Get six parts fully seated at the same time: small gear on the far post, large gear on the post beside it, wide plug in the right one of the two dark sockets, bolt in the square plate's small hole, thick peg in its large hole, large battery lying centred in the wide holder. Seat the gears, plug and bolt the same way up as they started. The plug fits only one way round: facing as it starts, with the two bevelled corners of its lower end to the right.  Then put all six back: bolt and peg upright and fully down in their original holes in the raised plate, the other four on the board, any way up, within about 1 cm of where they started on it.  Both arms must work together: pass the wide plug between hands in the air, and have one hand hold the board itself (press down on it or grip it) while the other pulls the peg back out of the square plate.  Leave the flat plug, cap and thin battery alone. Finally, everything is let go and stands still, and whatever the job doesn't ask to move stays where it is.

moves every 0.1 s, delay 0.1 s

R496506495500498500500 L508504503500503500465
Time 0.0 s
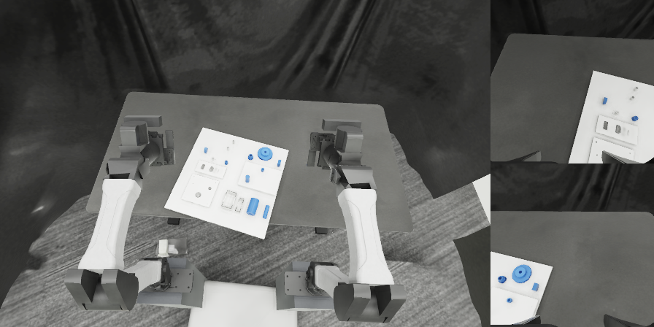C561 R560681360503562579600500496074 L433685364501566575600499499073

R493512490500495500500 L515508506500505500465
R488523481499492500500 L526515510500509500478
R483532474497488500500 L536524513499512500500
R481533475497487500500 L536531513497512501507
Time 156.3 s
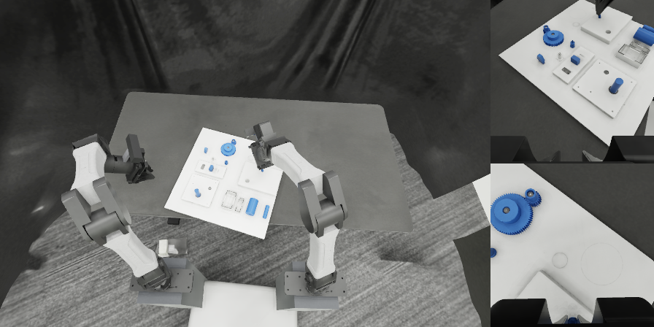C561 R516732377483589541593500537010 L418715361571565527536499407026

R500502498508500503491
R501502498510500504491
R501502497510500504491
R500502497510500504491
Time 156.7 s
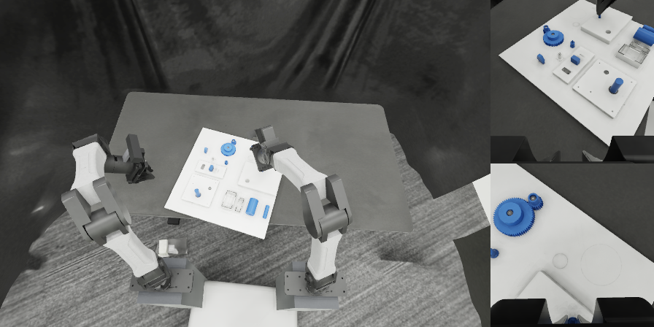C561 R516732376480585548593500537010 L418715361571565527536499407026

R500502497510500504491
R501501496510500504491
R501502496509500503491
R500501497507500503491
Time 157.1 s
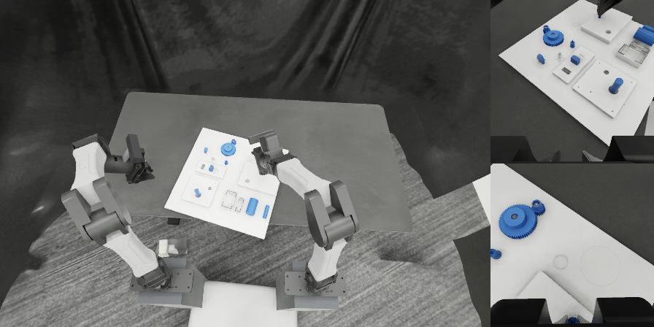C561 R516733376477578558593500537010 L418715361571565527536499407026

R500501497504500502491
R500501497
R501501497
R501501497
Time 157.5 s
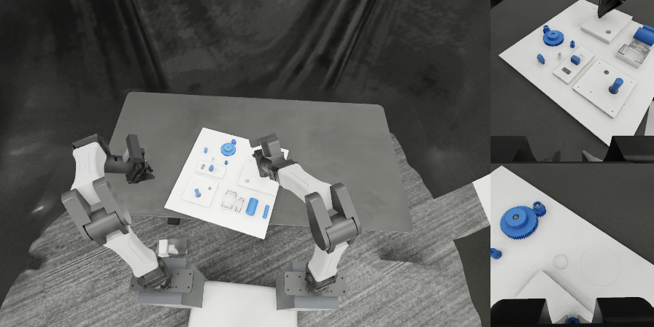C561 R516734376476575561593500537010 L418715361571565527536499407026

R500501497
R500501497
R501501497
R501501497
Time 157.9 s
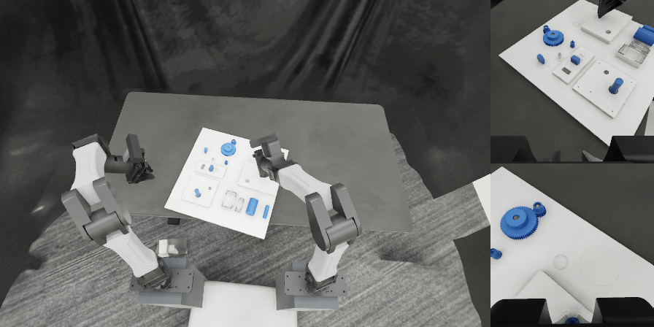C561 R516734376475575561593500537010 L418715361571565527536499407026

R500501497
R500501497
R500501497
R500501497
R501501497
R501501497
R501501498
R501501498 L507503506499499502481
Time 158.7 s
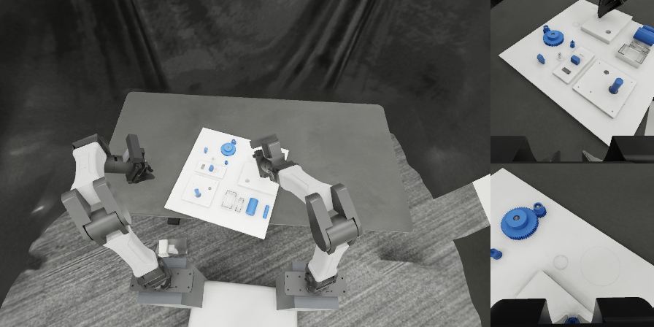C561 R516734376475574562593500537010 L418715361571565527536499407026

R501501498 L513505511498499504481
R501501498499500499517 L522510519497498507493
R501501498499500499517 L529513525497497509507
R501501498499500500517 L527514527496496510500
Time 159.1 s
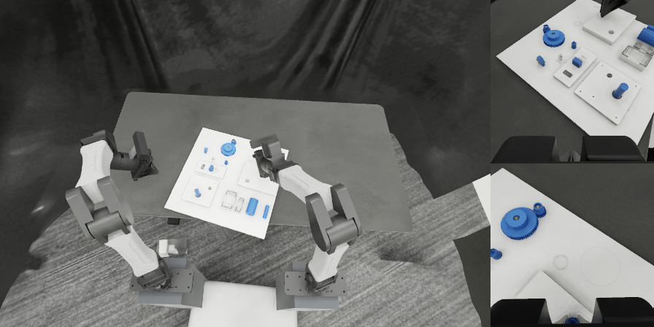C561 R517734375475575561593500537019 L423717364569568525536498407002

R500493499 L524514529497494510500
R500487498 L522515531497493511500
R501482496 L523517534496493511500
R501482498 L515514528497494509500
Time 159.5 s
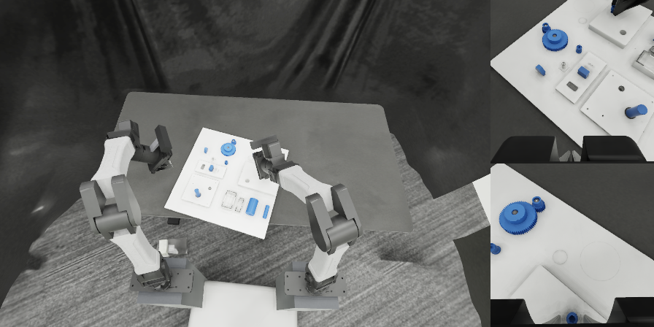C561 R517734374476576560593500537027 L433721372562575523537498407003

R498475500504500501500 L515513529497493509500
R495469501505500502500 L517512529497493510500
R493463501505500502500 L522514534497493511500
R492466503505500502500 L518512526498495509500
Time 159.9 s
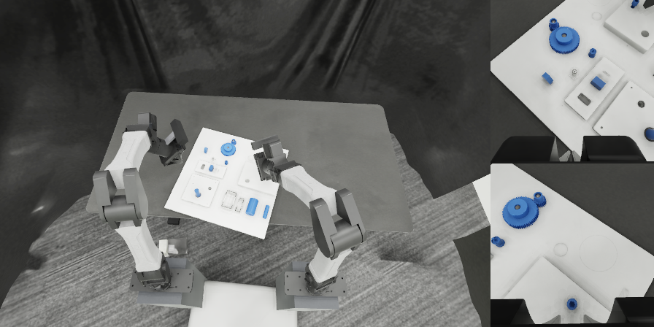C561 R519731370477578558593500537027 L440725380555581522540497408003

R483461504506500502500 L516513521498495508500
R473456503506499503500 L512514519497494508500
R470456502506499503500 L509513521498495507500
R464460500506496503510 L507514517498496506500
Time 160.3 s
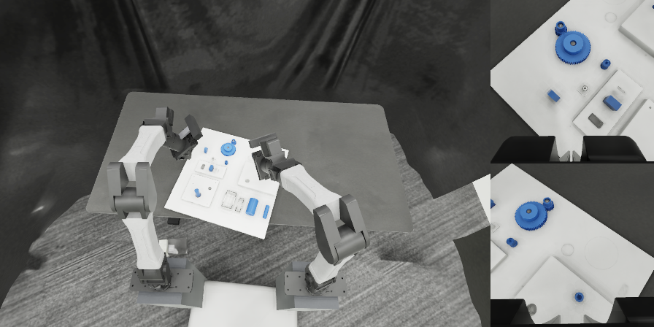C561 R515725368476578557593500538027 L447728386549585521542498409003

R462468496506494503510 L506515509499498504500
R458475493505492503506 L502515506499498503500
R454479490505490503500 L500517505
R453479493506489504500 L500520504
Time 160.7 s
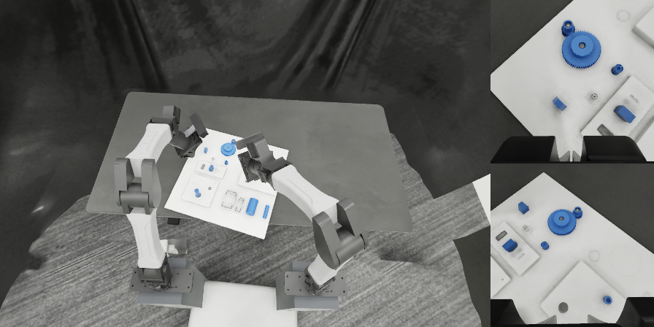C561 R504720364471578556589500546036 L448731389545587521544499410003

R451480494506489504500 L501522502
R464483500506493504500 L501520499
R463486500505492504500 L500519498
R459490498504491504500 L500518498
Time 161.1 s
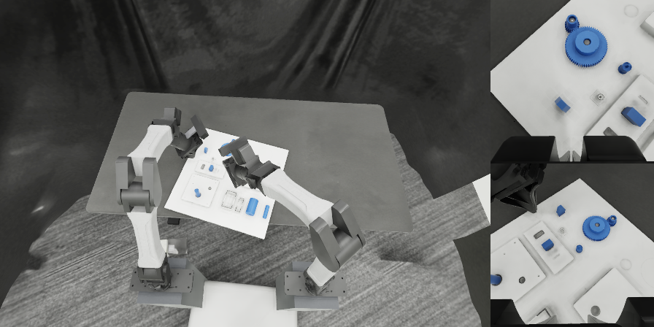C561 R493717358464576553583501556036 L448734390545587522544499410003

R451490496504488504500 L499519498
R460490498505491504500 L499517498
R458489496505490504500 L499517497
R456489496505489504500 L498517498
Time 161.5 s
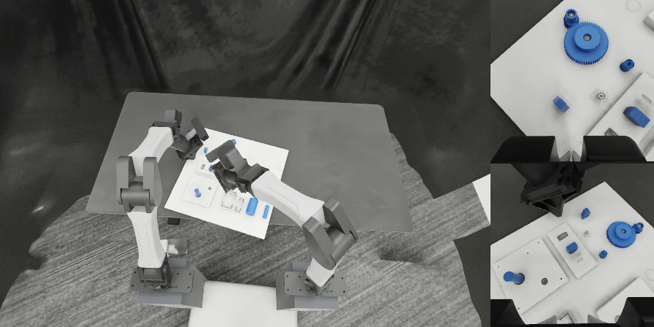C561 R483717354459577550577500563036 L448737390545587522544499410003

R448488496505487505500 L498518497
R458489499504490505500 L498516497
R457494495504489505500 L498515497
R455498495504488505500 L498515497
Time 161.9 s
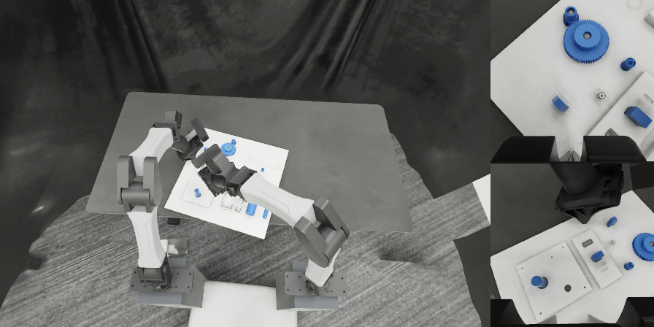C561 R473718351454576546571500571036 L448738390545587522544500410003

R455499496504489505500 L498515497
R457504499505490506500 L498515497
R461506500505491507500 L498515497
R467506506506494507500 L498515497
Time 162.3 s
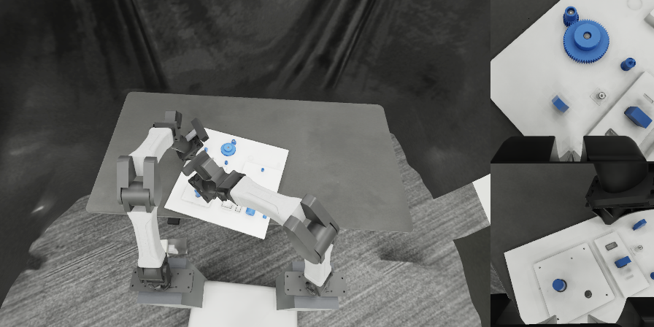C561 R465722347451577541564500577036 L448738390545587522544500410003

R473508509505496507500 L498515497
R477509509505497506500 L498515497
R479510508504497505500 L498515497
R481506507504497505500 L498515497
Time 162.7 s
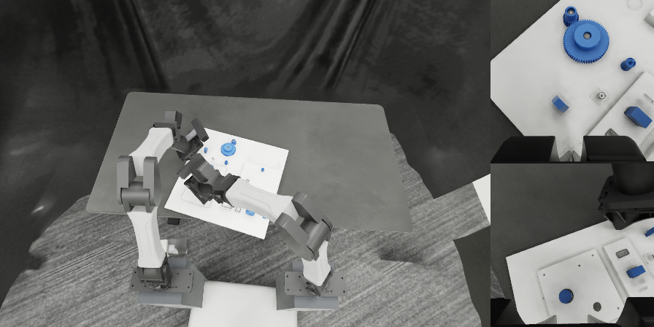C561 R462726348449576541562501578036 L448738390545587522544500410003

R481505506504497505500 L498515497
R482504506504497505500 L498515497
R482505506503498505500 L498515497
R483505505503498504500 L499515497
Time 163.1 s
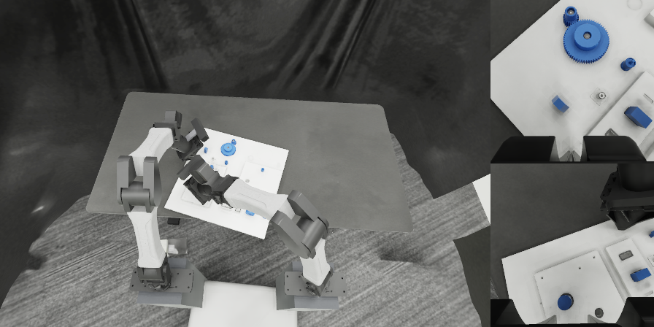C561 R460729349448575541562500578036 L448738390545587522544500410003

R484505504503498504500 L498515497
R483505504503498504500 L498515497
R483505504503498505500 L498515497
R484504504503498504500 L499515497
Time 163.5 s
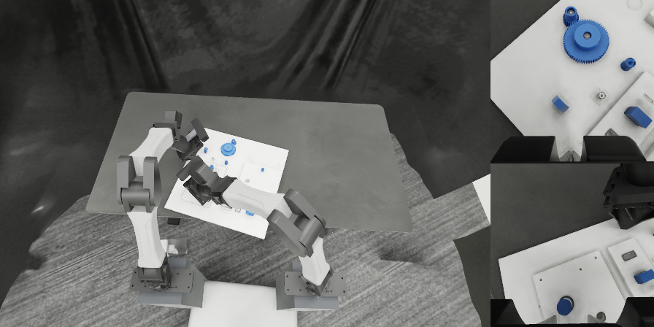C561 R460732349448575541562500578036 L448738390545587522544500410003

R485502504503498504500 L498515497
R485499504503498504500 L498515497
R485498504503498505500 L498515497
R485497503503498505500 L498515497
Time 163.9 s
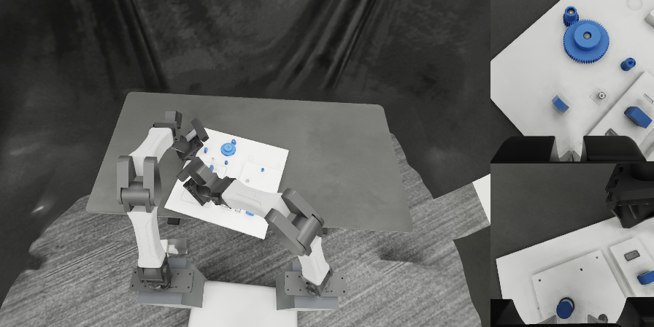C561 R459733349448575541562500578036 L448738390545587522544500410003

R485497503503498504500 L498515497
R488498502502498504500 L498515497
R491498502502498503500 L499515497
R494496503 L498515497
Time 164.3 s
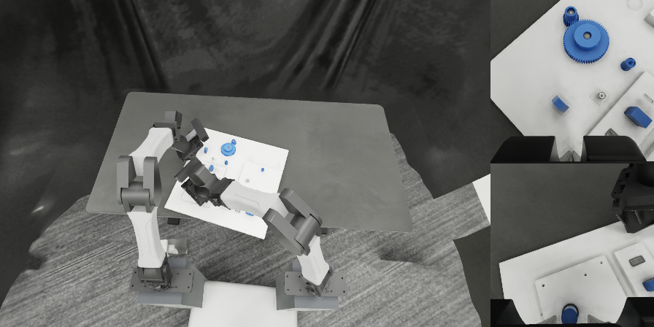C561 R457733349446574541561501579036 L448738390545587522544500410003

R497496503 L498515497
R499498501 L498515497
L498515497
L498515497
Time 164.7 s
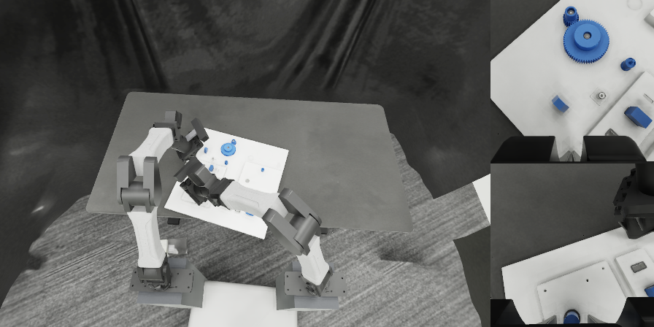C561 R455733350444572542560501580036 L448738390545587522544500410003

L499515497
R501499500500501499464 L498515497
R501499500500501499464 L498515497
R501499500500501500477 L498515497
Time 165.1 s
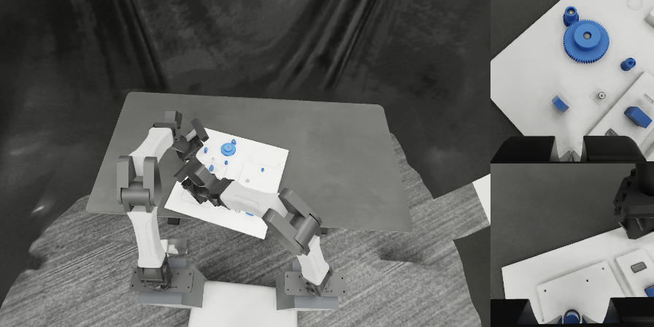C561 R455733350444572542560501580018 L448738390545587522544500410003

R501499500500501500488 L498515497
R501499500499501500488 L498515497
R501499500500500500488 L498515497
R501492500 L498515497
R501485500 L498515497
R503476501 L498515497
R506468502 L499515497
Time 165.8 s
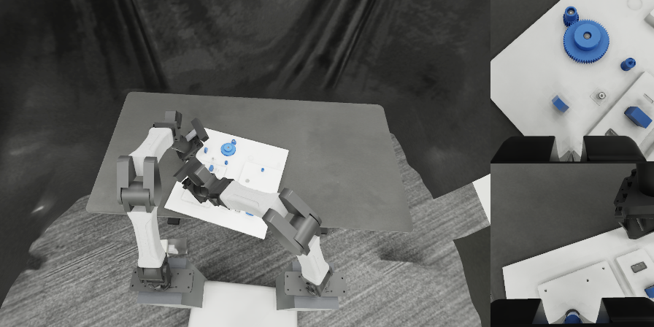C561 R455732350445572541560501580013 L448738390545587522544500410003

R519461506500502500490 L499515497
R529454508500503500490 L498515497
R540461512498506499490 L498515497
R547471514496509497490 L498515497
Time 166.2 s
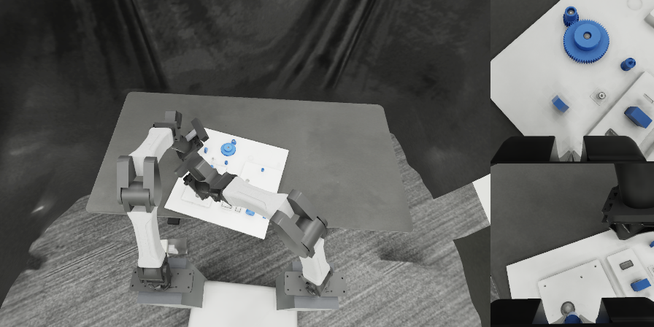C561 R459724351446574541562501579013 L448738390545587522544500410003

R547483511494510496490 L498515497
R548492507492510494490 L498515497
R548494505492511494490 L498515497
R546492505493511495490 L498515497
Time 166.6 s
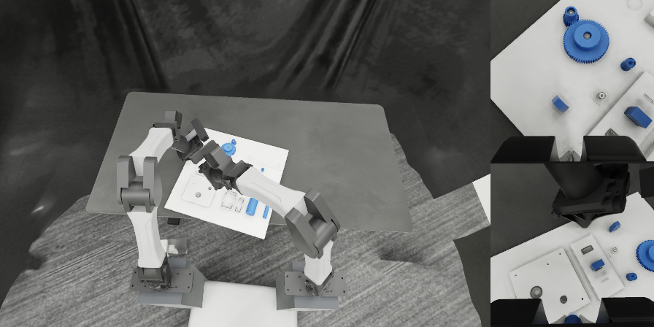C561 R474721357455578543570501571013 L448738390545587522544500410003

R546489507493512496490 L498515497
R547489508494513496490 L498515497
R546489508494513496490 L499515497
R540495506495511496490 L498515497
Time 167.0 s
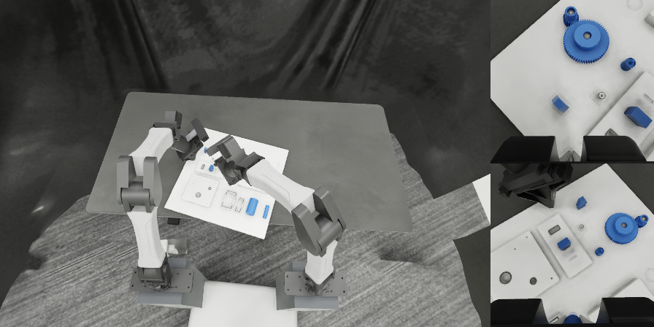C561 R488722360465584541578502562013 L448738390545587522544500410003

R532498504496509497490 L498515497
R524501503497507498490 L498515497
R519502502498506498490 L498515497
R516505502499505498490 L498515497
